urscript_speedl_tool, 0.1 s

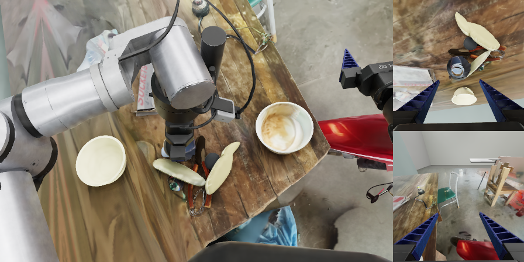R 261 522 377, -4 27 96, 100 -1 4, 103. L -154 603 256, -19 98 0, 3 1 -100, 100. Camera 714, -17 90 39, 98 18 0

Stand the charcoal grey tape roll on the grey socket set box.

speedl(in_tool([0.000, 0.000, 0.000, 0.00, 0.00, 0.00]), a=5) # right
rq_move(0) # right
speedl(in_tool([0.023, 0.000, 0.003, 0.05, -0.26, 0.38]), a=5) # left
rq_move(10) # left
